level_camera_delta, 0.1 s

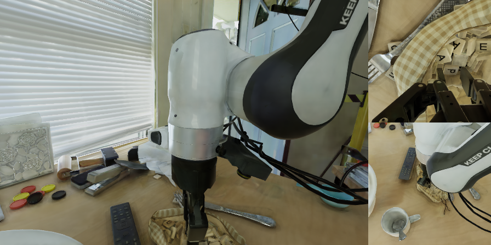R 21 281 276, 1 100 0, 8 -1 -100, 28. Camera 313, 1 23 97, 100 -2 0

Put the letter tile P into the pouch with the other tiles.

R501479500500500500501
